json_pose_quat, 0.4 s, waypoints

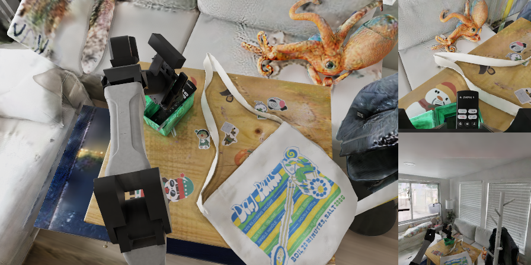R 554 201 82, 67 -41 -62, -53 -85 -2, 47. Camera 150 0 750, 42 14 -90, 31 -95 0
{"arm": {"position": [0.554, 0.201, 0.082], "rotation": [0.112, 0.863, -0.252, 0.423], "gripper": 0.047}}

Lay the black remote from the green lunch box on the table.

{"arm": {"position": [0.553, 0.194, 0.047], "rotation": [0.136, 0.873, -0.245, 0.399], "gripper": 0.048}}
